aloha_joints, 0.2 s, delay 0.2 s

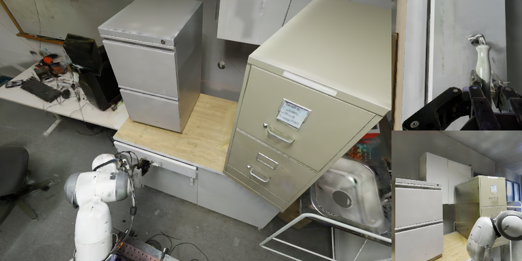R joints 17 37 16 -122 -117 118 52, 611 200 -87, 84 -36 -41, -45 -2 -89, 12. Camera 96 -345 1110, 58 25 -77, 40 -92 0
[0.295, 0.646, 0.273, -2.133, -2.038, 2.052, 0.902, 0.15]

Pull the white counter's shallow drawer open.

[0.346, 0.525, 0.326, -2.379, -1.966, 1.959, 1.011, 0.00]
